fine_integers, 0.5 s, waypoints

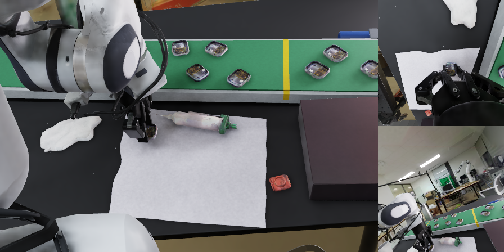R 458 21 34, -1 -1 -100, 100 -3 -1, 39. Camera -123 -204 748, 63 14 -76, 9 -99 -11
45831,2104,3422,22524,21880,-248,3900

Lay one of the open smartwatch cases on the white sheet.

46680,2113,1642,22540,21882,24,23
